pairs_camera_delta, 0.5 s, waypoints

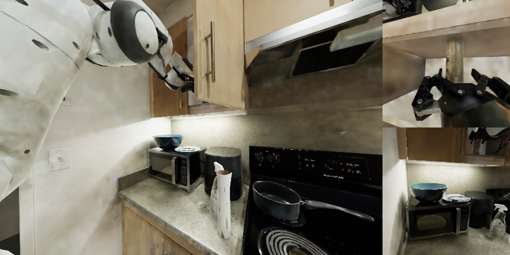R 105 -269 834, 65 42 63, -70 3 71, 88. Camera 483, -2 -100 0

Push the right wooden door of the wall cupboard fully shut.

position x=-98 y=-9 z=-96 rotation rx=+0.6 ry=+0.1 rz=+0.7 grip=+1
